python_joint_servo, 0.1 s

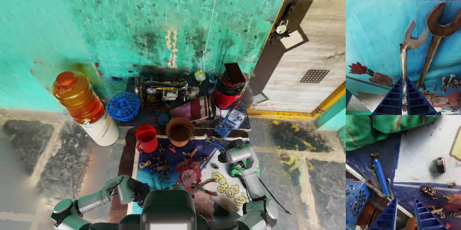R joints -30 -50 8 -93 -53 83 57, 453 -329 82, 28 6 -96, -73 66 -17, 29. L joints -28 57 -48 -131 57 73 -66, 215 94 37, -1 -31 -95, 100 -3 0, 9. Camera 33 -45 1310, 50 1 -87, -1 -100 -1
right.servo_j([-0.523, -0.867, 0.143, -1.622, -0.924, 1.445, 1.003])
right.gripper.move(0.029)
left.servo_j([-0.491, 0.994, -0.844, -2.284, 0.999, 1.269, -1.151])
left.gripper.move(0.009)

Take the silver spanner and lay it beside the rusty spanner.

right.servo_j([-0.552, -0.868, 0.136, -1.550, -0.941, 1.440, 0.974])
right.gripper.move(0.030)
left.servo_j([-0.453, 1.002, -0.837, -2.294, 0.981, 1.260, -1.135])
left.gripper.move(0.000)
